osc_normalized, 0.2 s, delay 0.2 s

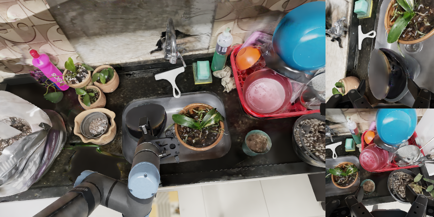R 373 -373 414, 45 -3 -89, 0 -100 3, 87. L 410 111 129, 67 7 -74, -70 -26 -66, 87. Camera 154 6 895, 41 7 -91, 3 -100 -7

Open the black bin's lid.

[0.000, 0.000, 0.000, 0.000, 0.000, 0.000, -0.99, 0.015, -0.001, -0.063, 0.062, -0.154, 0.005, 0.23]
